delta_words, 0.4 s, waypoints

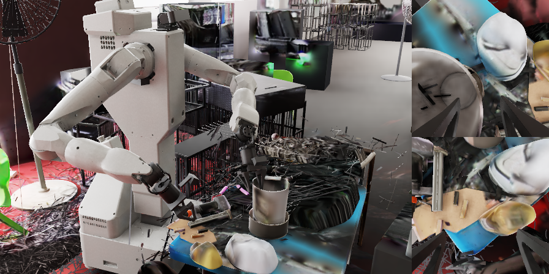R -64 740 1257, 53 81 24, 42 -1 -91, 89. L 181 696 1358, 17 85 -49, -95 0 -32, 49. Camera 1381, 0 34 94, 100 0 0

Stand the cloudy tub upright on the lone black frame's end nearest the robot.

R right 1 up 2 tipaway 0 close 1 L right 6 down 10 near 12 tipaway 0 close 42
